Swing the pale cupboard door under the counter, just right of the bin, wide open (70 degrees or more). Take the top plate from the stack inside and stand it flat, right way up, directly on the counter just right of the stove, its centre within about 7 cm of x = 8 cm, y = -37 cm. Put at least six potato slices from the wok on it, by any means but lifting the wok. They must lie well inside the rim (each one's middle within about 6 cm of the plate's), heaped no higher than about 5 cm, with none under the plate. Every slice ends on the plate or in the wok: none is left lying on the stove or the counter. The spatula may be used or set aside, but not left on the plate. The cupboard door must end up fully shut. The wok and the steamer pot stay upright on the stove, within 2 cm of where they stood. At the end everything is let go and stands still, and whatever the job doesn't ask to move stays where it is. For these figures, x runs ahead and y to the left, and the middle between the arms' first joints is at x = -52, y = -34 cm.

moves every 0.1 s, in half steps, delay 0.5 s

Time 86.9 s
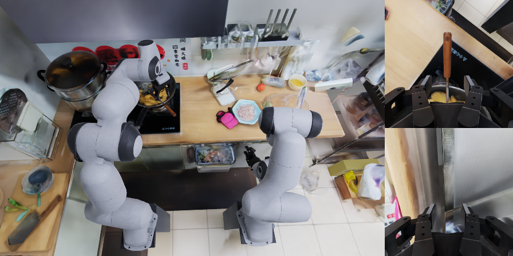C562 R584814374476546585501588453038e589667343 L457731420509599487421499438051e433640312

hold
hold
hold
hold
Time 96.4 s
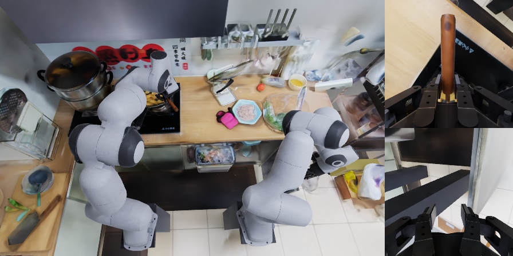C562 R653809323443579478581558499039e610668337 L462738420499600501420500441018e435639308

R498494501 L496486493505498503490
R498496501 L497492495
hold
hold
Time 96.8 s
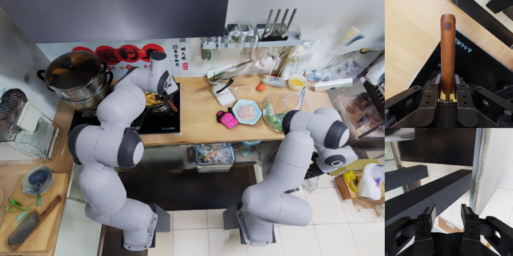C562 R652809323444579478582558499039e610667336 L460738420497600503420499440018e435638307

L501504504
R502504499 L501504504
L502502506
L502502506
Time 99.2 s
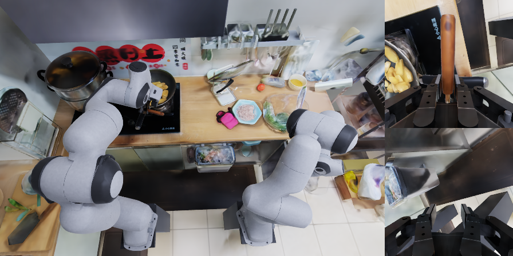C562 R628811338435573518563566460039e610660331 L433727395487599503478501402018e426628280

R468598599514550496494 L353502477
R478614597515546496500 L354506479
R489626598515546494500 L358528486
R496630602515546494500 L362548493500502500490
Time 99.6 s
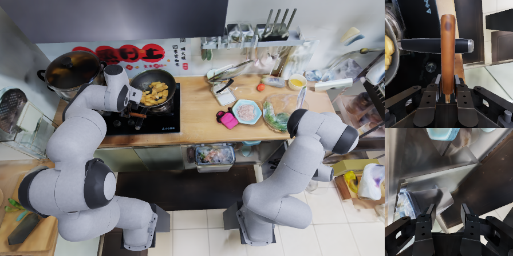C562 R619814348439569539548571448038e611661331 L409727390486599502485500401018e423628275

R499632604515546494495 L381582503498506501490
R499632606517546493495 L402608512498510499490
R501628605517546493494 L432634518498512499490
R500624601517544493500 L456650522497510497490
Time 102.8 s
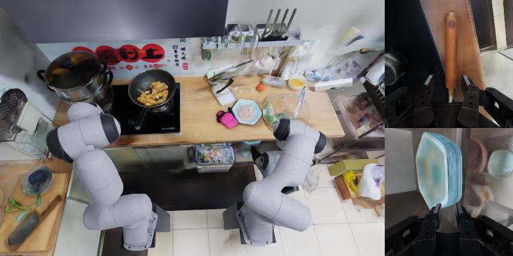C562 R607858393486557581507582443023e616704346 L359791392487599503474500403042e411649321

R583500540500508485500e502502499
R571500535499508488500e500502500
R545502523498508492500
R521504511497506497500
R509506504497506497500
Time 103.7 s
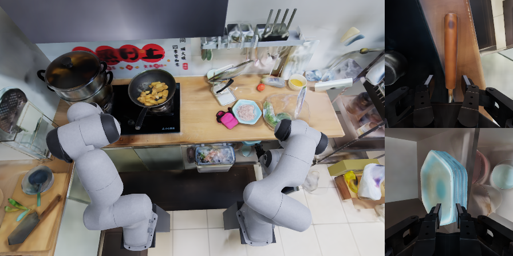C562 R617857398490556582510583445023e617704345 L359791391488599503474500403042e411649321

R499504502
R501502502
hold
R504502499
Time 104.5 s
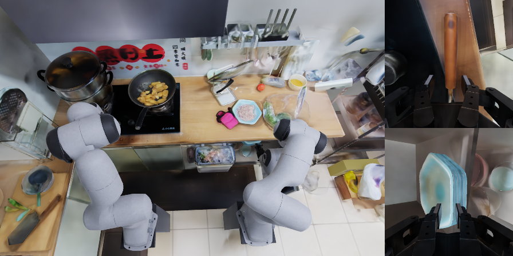C562 R617858398493557581510582443023e616704346 L359791391488599503474500403042e411649321

hold
R497510513 L504476499
R496520526 L508452498
R497526534 L514408498
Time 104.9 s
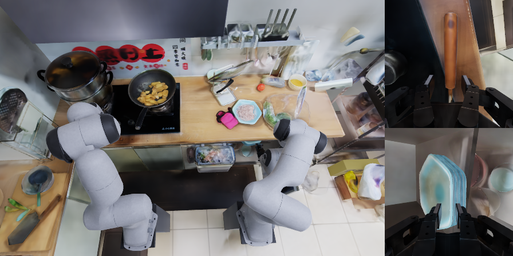C562 R618858398493558581511582443023e616704346 L359791391488599503474500403042e411648321

R496530538 L522374496
R495524528e511528495 L531352500
R496516518e518520491 L542344503
R501508510 L553348511
R505502505 L557354518
R507500502 L560364532
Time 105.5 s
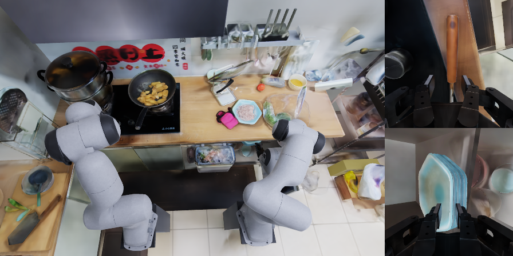C562 R618860402493557582512582444023e615707346 L360782393488599503474500403042e413644316

R505500503 L559370542
Re529502484 L566390563501496504500
Re529502484 L575408580503492503500
L584442598506486500514
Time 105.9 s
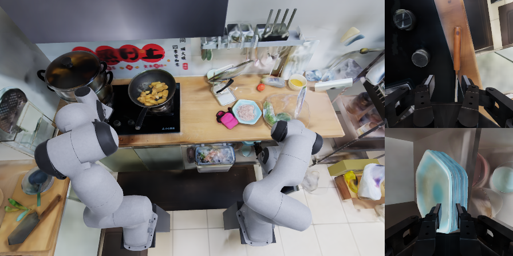C562 R617862403492558581512581443023e615709347 L366761395489599503473500404042e416637304

L589470611509480496514
R496500499 L592502621513476493518
R494500500 L592526629512474491509
R494498502 L589540634512474491517
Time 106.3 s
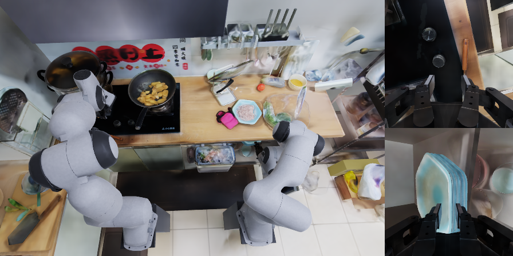C562 R618862404494558581510581443023e617709346 L377741402490599504474502403042e419633296

L589544642514474490509
Re509500496 L585542643516474490516
Re511500493 L582540640516474492508
L567534621514478492511
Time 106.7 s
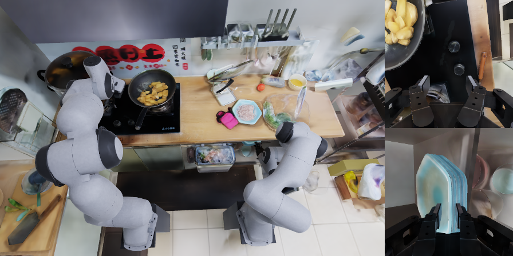C562 R618862404493557582510582443023e620710344 L392733416493599509482508402060e422634299

L554530604513482494500
L530524575509486496500
L509518551508490498500
L499514535506494498500
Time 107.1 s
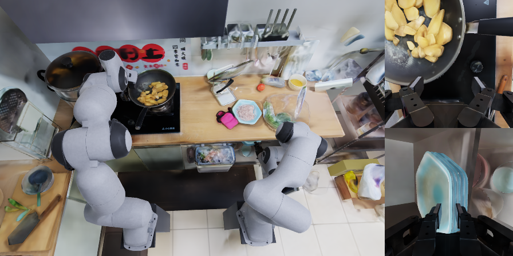C562 R617862404492558581511582443023e620710344 L407737432498599514493514401078e425639310

L495512526506494498500
L495512522504494499500
L495514520504496499500
L494514518
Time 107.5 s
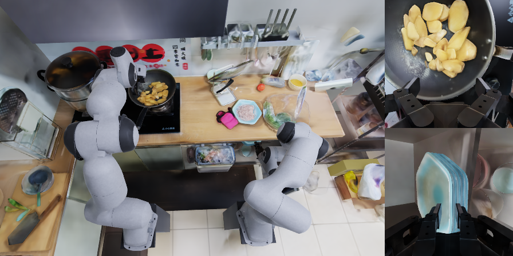C562 R618862404493558581511582443023e621710343 L416739444499598518501518402085e428644318

L495512514
L498506509
hold
L502496501
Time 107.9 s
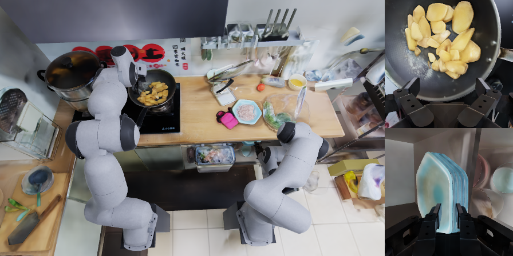C562 R617862404493557581511582443023e621710343 L416739445499598519502519402085e428645319

L503496497
L501498496
L501498496
L501498496
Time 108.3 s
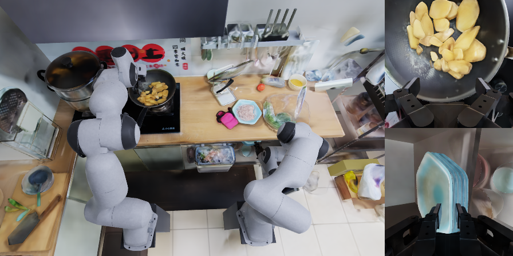C562 R617862404493557581511582443023e621710343 L415741447499598520503520402085e428647321

L501498496
L501498496
L499498496
L498498494
R497504505 L509496510
R496506509 L521494523
R498510515 L535492545
R497514519 L545494562
R498518523 L542498565
R498520525 L535504561
R499518519 L520508544
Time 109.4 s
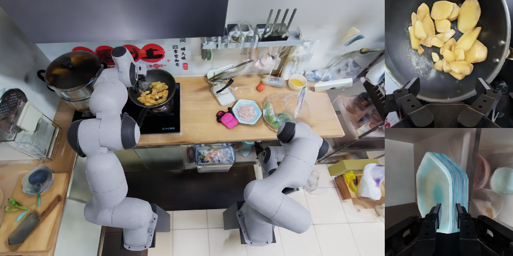C562 R617862404493557581510582443023e621710343 L416741448500598521503521402085e428647322

R498516515 L508508529
R499512511 L502508516
R498510509 L501506510
R498508509 L500504506
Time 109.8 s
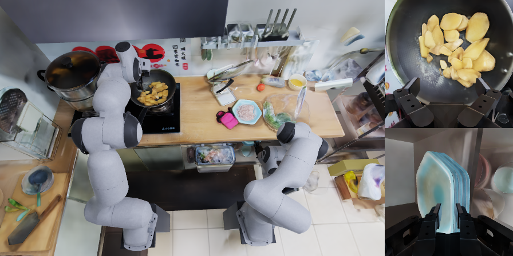C562 R617863406492557582511582443023e621711343 L422738455501598522503522402085e429650325

R498508509 L500504506
R498506507 L497504505
R499504504 L497504503
R499504504
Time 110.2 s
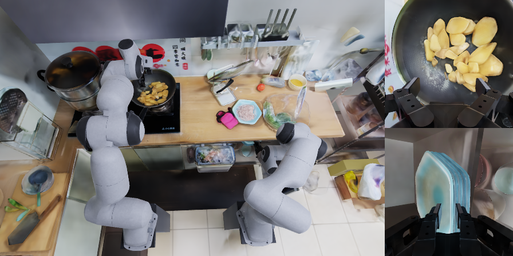C562 R617864407493557582511582444023e621712343 L424739458501598521503521402085e429653328

R499504504
R499502504
L499498496
L499498496
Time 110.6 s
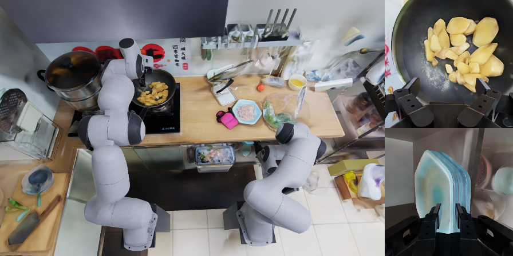C562 R617864407492557581511582443023e621713344 L424739459501598520503520402085e430655329

L499498496
L499498496
hold
hold
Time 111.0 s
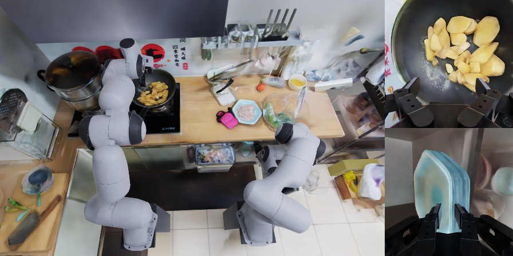C562 R617865407492558581511582443023e620713344 L424739460500598520503520402085e430655329

hold
R501496502501500502477
R500496500501500502477
R501496502502500499481
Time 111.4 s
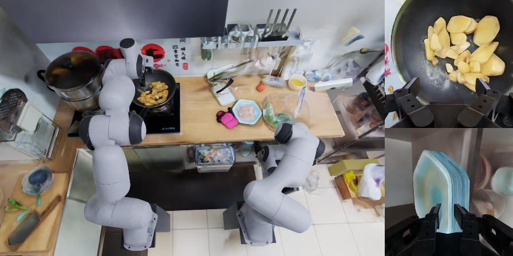C562 R617865408492558581511582443023e620713344 L424739460500598520503520402085e430655329

R501494504502500499489
R501494504502500499494
R501494504502500499494
R501494504502500499494
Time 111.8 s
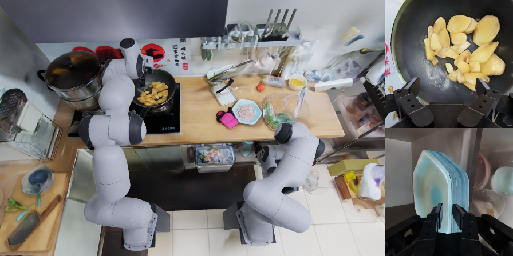C562 R617865407492558581510581443015e620713344 L424739460499598520503520402085e430655329

R501494504
R501494504 L501502496
R501494504 L501502496
R501494504
R504486493 L504512501499480496493
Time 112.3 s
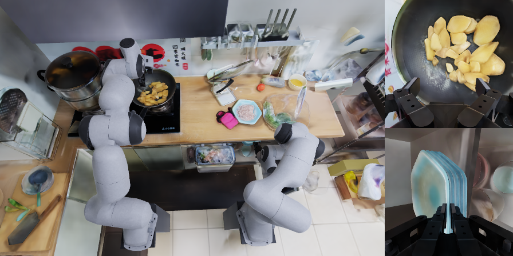C562 R617866407492558581510581442006e620713344 L424739460499598520503520402085e430655329

R505478480 L508522506497462495493
R508468467 L511536511496444491486
R511460454 L513546517493434489491
R513458441 L513554526493428487485
R515458430 L515556533494424487492
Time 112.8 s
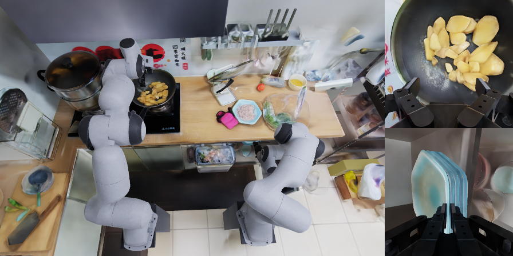C562 R617865408492558581510581443006e620713344 L424739459499598520505520402082e430655329

R512462429 L517556541494422485485
R510466429 L520556544494422485491
R505474441 L521554546496424485482
R506482451 L521554546496424485488
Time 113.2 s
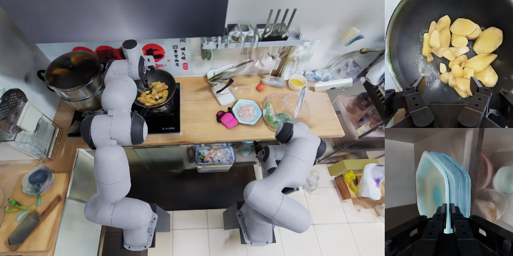C562 R617863407493557582509582444006e620711344 L425743457498599516532516407067e432656330

R506488459 L520552544496430486485
R505492464 L519548540497438488492
R503494464498496499530 L516534537497460490494
R504496468498496499530 L513522534500478494500
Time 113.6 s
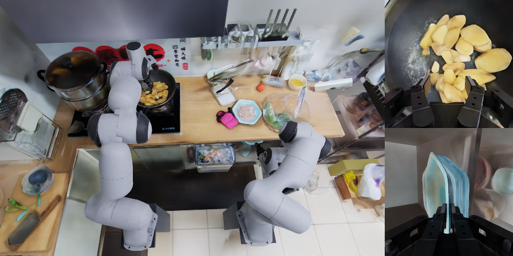C562 R618858402493556582509583444006e622706343 L427750458498599511567510427052e434661334

R502498477498498501527 L510512530501490496500
R499500490498498501519 L509508527503496495500
R496502499500498500511 L510508522
R495504503 L510510522
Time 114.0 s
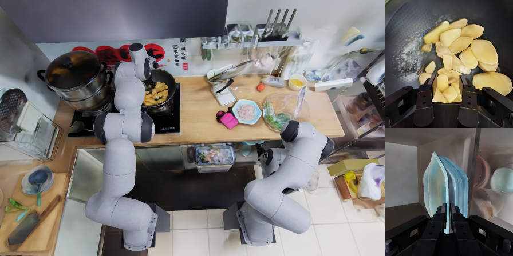C562 R619857399493557582509582444007e623704342 L428757461500600508589504454035e435668338

R495506505 L508510521
R495506503 L507504519
R495506503 L504498514
R497506503 L502492508
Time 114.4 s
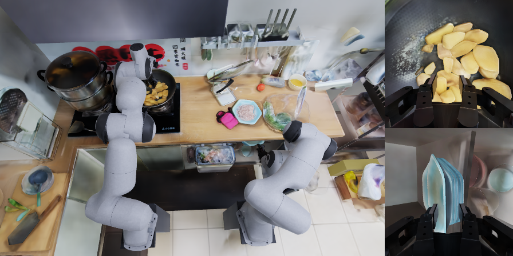C562 R620856395493557582510582444034e625703341 L429757462500600508592503461035e435670340

R499506502 L501492502
R501506502 L499494498
R502506501 L499498496
R503512510 L498500494
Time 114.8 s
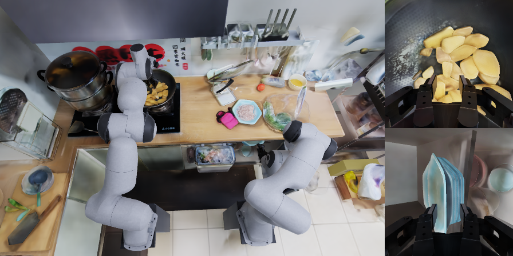C562 R619856395492557582510582444035e625703341 L430760464502600508592502462035e435673341

R501516518498502499500 L498500494
R499522527 L498500494
R498528532 L498500494
R500532531494504500500 L501500496
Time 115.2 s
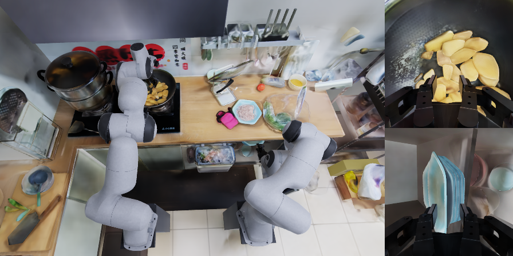C562 R619856396492557582510582444035e624703341 L430759465502600509592502461035e435674341

R501534529492504500500 L501500496
R505528519492506502500 L501500496
R507522511494506502500 L501500496
R507518504494508502500 L501500496
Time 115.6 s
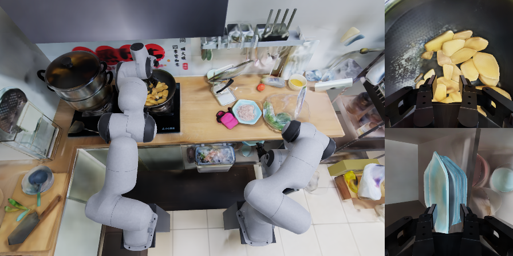C562 R618856398491556582511583445035e624704341 L430759465502600509592502460035e435674341

R508516500494508502500
R508514500494508502500
R509514502494508502500 L501496498
R505510503495506503500 L501496498
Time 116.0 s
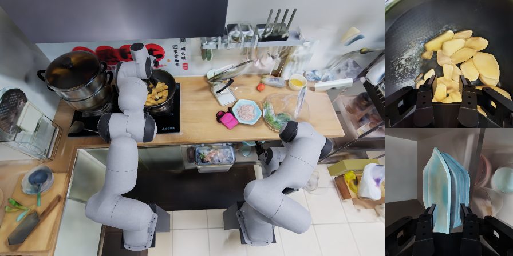C562 R618858402490557582513582444035e622706342 L430759465502600509592502460035e435674341

R501508502
R501504502
hold
hold
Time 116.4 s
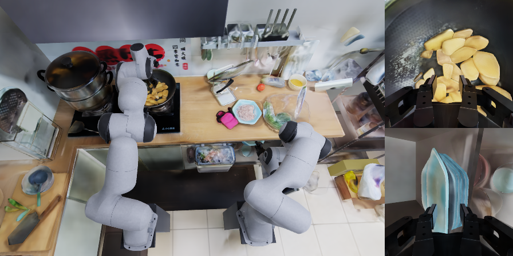C562 R618859402491558581513582444035e622707343 L430759465502600508592502461035e435674341

hold
L499502504
L499500504
R499498498502500499464 L499500504
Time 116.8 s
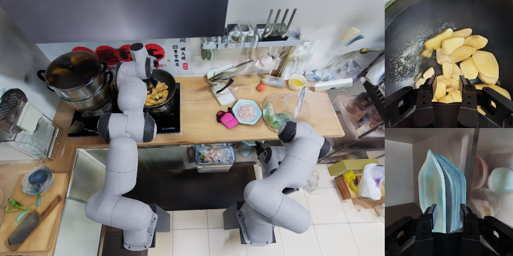C562 R618861402492559580510581442035e622708343 L430759464502600508592502461035e435673341

R499498498502500499464
R499498498502500499468
R500498500502500499477
R501498498500500500485
R502496501502500499489
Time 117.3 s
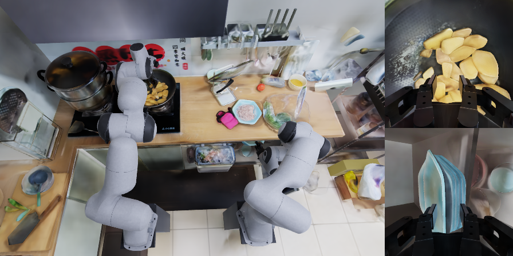C562 R618861402492559580510581442034e622708343 L430759464502600508592502461035e436673341

R503492505502500499490
R503492505501500498490
R503492505501500498490
R503492505
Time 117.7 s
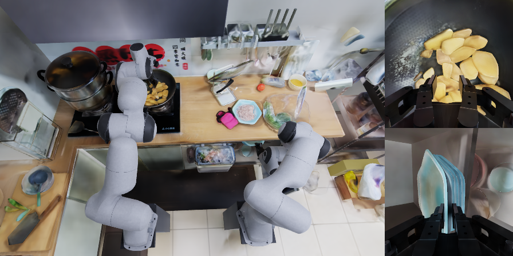C562 R618861402492559580510580441011e622708343 L430759464502600509592502461035e436673341

R503492505
R503492503
R501492502
R502484491 L500522506
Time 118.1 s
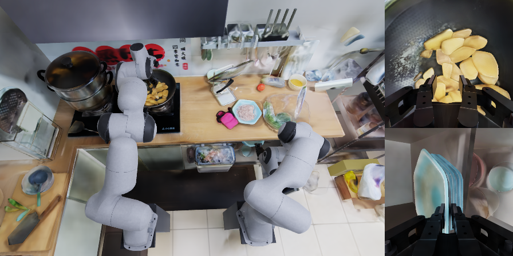C562 R618862402492560580510580441010e622708343 L430759464502600509592502461035e436673341

R503474479 L501540510
R505462464 L502564514
R507450448 L501582518
R505448449 L501574518
R502450454 L501560518
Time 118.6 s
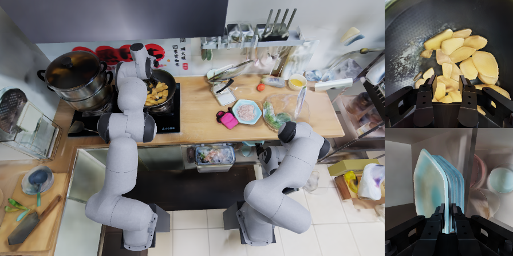C562 R619861402493559580510580441010e622708343 L430759464502600509592502461035e436673341

R498460468 L501536518
R492470479 L503520518
R489478489503496503490 L503514518
R488484493503496503490 L503512518
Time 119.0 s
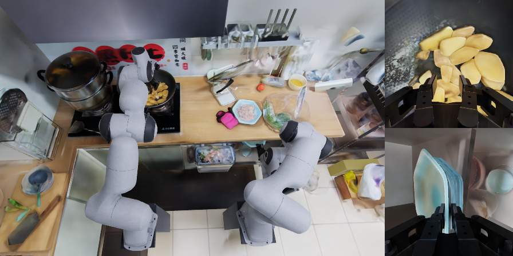C562 R620859398494560580511580441010e623705342 L430767465502600508592502461035e435676343

R488486495503496503490 L503516518
R490488494 L502518516
R495492495 L502514516
R499494498 L502510516
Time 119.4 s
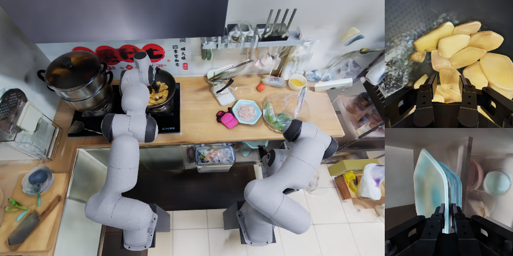C562 R621855394495560580510580440010e624700341 L430773465501600508592502460035e435680344

L502506516
L502504514
L502504514
L504504514
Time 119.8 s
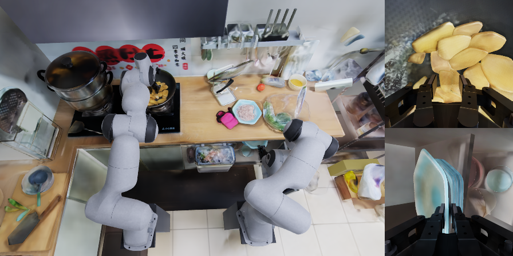C562 R620854394493559580511580441010e624699341 L430775465501600508592502460035e435681344

R498502501 L503504512
L502504508
hold
hold
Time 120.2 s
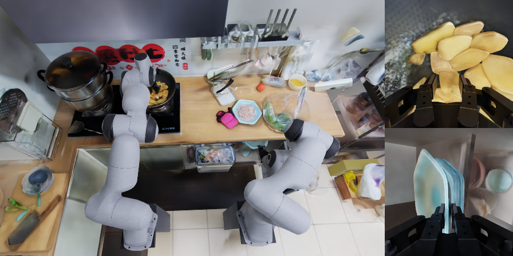C562 R620853393493559580511581442010e625699340 L430776466501600508592502460035e435682345

hold
L498498494
L498498494
L498498494
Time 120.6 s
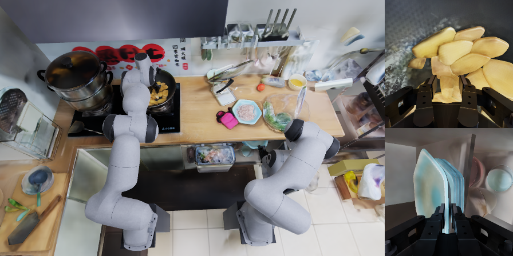C562 R620853393493559580511581442010e625699340 L430776467502600509592502460035e435683345

L499498496
L501498496
L499498498
L499498498
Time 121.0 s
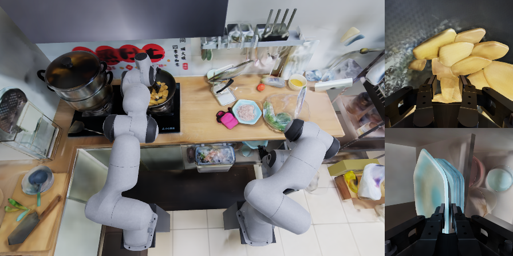C562 R620853393493559580510581442010e625699340 L430776468502600509592502460035e435684346

hold
R492492477499496498490 L499498498500500500465
R488480456498492499490 L499498498500500500465
R479460414495486497490 L499498498500500500469
R478438384493482496490 L499498498500500500478
R480422362492480494490e494406479 L499498498500500500480
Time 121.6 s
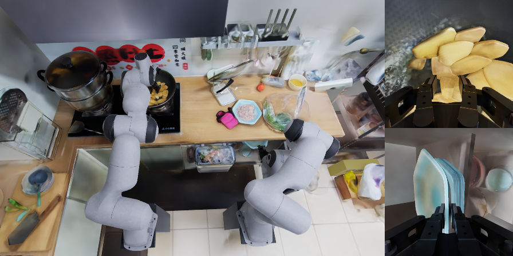C562 R620853393493559580510581442010e625699340 L430776467502600509592502460035e435684346

R482410354492478492490e491398475 L499498498500500500480
R490406352494474491490 L499498498500500500480
R492408351494470491490
R502412352496466491490
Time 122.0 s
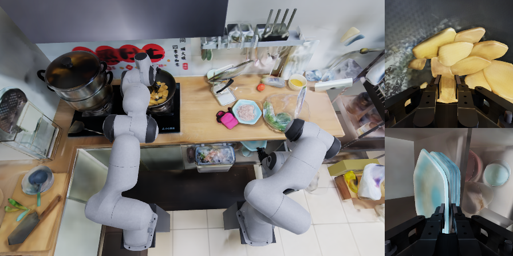C562 R617852387488560579512580441010e625696340 L430776467502600509592502460020e435684346

R511418354495464489490e490422470
R516416365497464488490e484422469
R517414376497464488490
R509392415497468490490
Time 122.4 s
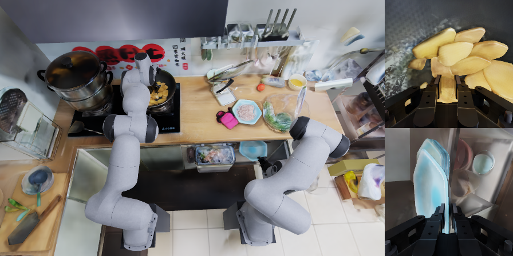C562 R614843365479564574519576438010e625686336 L430776467502600509592502460020e435684346

R503372448500472492490
R500346484502476491490
R499330502502480493490 L499502496
R497320511500482494490
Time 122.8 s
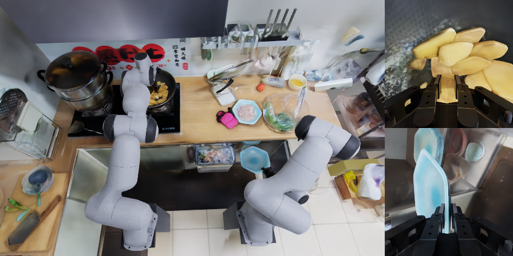C562 R615833342467568566532573440010e625676331 L430776467502600509592502460020e435684346

R498314515502484493490
R491316519502484491490
R486320524504486491490
R462346543506492492490
